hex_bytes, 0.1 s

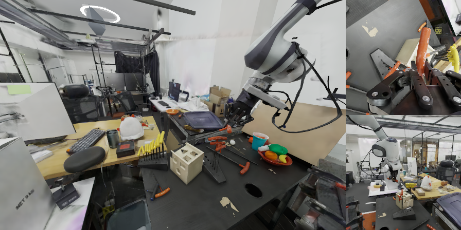R 253 220 446, -47 88 -7, -86 -43 26, 17. Camera 564, 0 35 94, 100 -1 0

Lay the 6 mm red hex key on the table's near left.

8667D287179C85873CFEA
